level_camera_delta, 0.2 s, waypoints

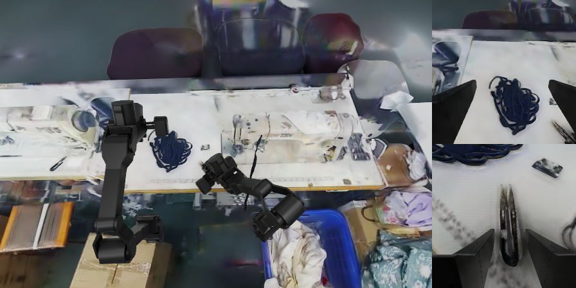R -41 959 368, -42 78 47, 75 0 66, 37. L -263 679 450, -4 66 75, 100 0 5, 86. Camera 973, -2 88 47, 100 2 0

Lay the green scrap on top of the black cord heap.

R500500500500500500499 L486463468503494501501
